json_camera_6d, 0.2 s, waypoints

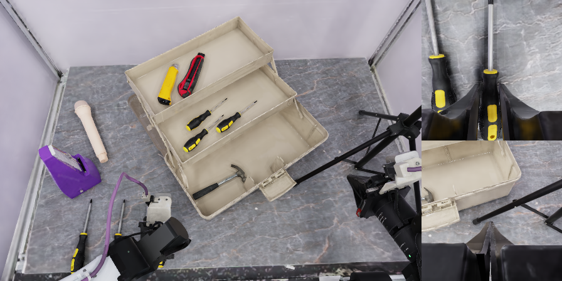R 303 79 623, -25 -67 69, 96 -25 11, 0. L -129 268 784, 3 -6 100, 100 2 -3, 19. Camera 842, -1 -45 -89
{"right": {"position": [0.303, 0.079, 0.623], "rotation": [-0.099, -0.696, -0.711, 0.963, -0.246, 0.107], "gripper": 0.000}, "left": {"position": [-0.129, 0.268, 0.784], "rotation": [0.023, -0.998, -0.057, 0.999, 0.025, -0.025], "gripper": 0.019}}

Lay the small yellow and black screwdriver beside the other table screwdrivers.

{"right": {"position": [0.302, 0.079, 0.624], "rotation": [-0.100, -0.696, -0.711, 0.963, -0.247, 0.107], "gripper": 0.000}, "left": {"position": [-0.120, 0.255, 0.789], "rotation": [-0.032, -0.991, -0.130, 0.999, -0.026, -0.047], "gripper": 0.000}}
